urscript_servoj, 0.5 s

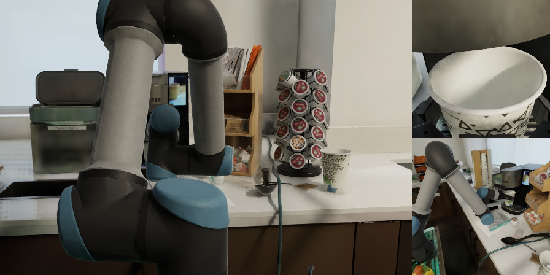R joints -193 -55 117 -218 -72 -7, 712 53 113, 92 11 -38, 11 -99 -1, 85. Camera -649 60 383, 97 -13 -19, -13 -99 0
servoj([-3.3661, -0.9628, 2.0439, -3.8125, -1.2563, -0.1236])
rq_move(0)

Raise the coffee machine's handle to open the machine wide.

servoj([-3.3956, -1.0177, 2.1592, -3.8709, -1.2268, -0.1379])
